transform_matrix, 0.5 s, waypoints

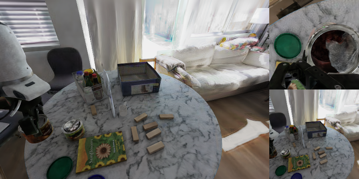R 325 -24 140, -7 5 -100, 49 87 1, 82. Camera 296 -466 504, 67 47 -57, 57 -82 1
matrix: -0.867 0.494 -0.066 0.325 0.491 0.870 0.050 -0.024 0.082 0.011 -0.997 0.140; gripper: 0.082

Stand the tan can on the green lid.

matrix: -0.775 0.629 -0.059 0.313 0.628 0.777 0.043 -0.130 0.073 -0.004 -0.997 0.118; gripper: 0.042
